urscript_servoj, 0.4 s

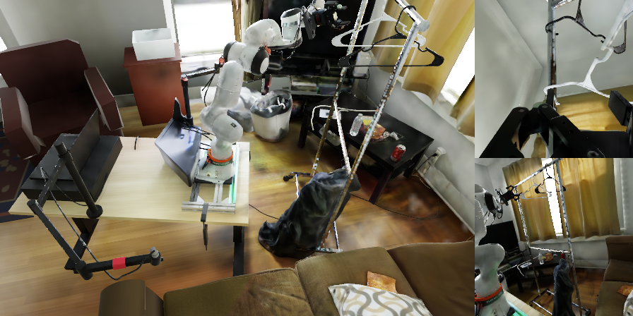R joints 46 17 11 -78 -111 72 19, 562 314 1085, 61 -74 30, 45 0 -89, 63. Camera 138 -1131 1560, -4 72 -70, 100 5 0
servoj([0.7978, 0.2953, 0.1932, -1.3638, -1.9353, 1.2574, 0.3389])
rq_move(63)

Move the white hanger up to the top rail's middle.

servoj([0.8013, 0.3191, 0.1929, -1.3305, -1.9398, 1.2488, 0.3278])
rq_move(65)
